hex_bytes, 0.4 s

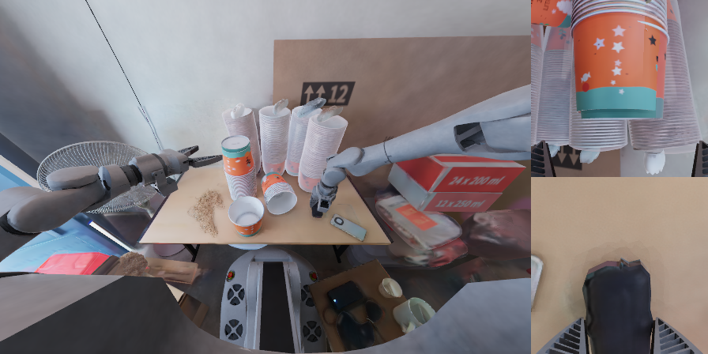R 273 657 487, 9 97 23, -95 1 32, 55. L -230 316 497, 49 26 83, -86 -1 51, 119. Base. Camera 708, -1 67 74, 100 1 0

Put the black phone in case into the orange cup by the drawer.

A448FE4888E994FA53A06800800800800800800001800800800
